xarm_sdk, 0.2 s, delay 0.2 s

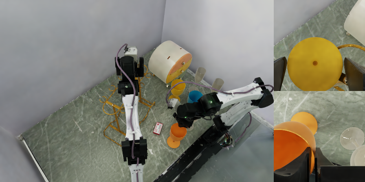R 145 -107 162, 46 21 -86, 37 -93 -3, 4. L 493 -64 345, 71 -63 -33, -66 -75 0, 82. Camera -65 369 1153, 43 -37 -82, -65 -76 0
right.set_servo_cartesian([145.0, -106.6, 161.7, -177.7, -30.2, 20.3])
right.set_gripper_position(42)
left.set_servo_cartesian([492.5, -64.0, 345.4, -180.0, -70.7, -41.7])
left.set_gripper_position(803)

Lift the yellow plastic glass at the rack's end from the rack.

right.set_servo_cartesian([143.7, -106.5, 159.8, -177.8, -29.6, 20.5])
right.set_gripper_position(0)
left.set_servo_cartesian([491.3, -62.8, 346.8, -181.2, -70.6, -40.5])
left.set_gripper_position(582)
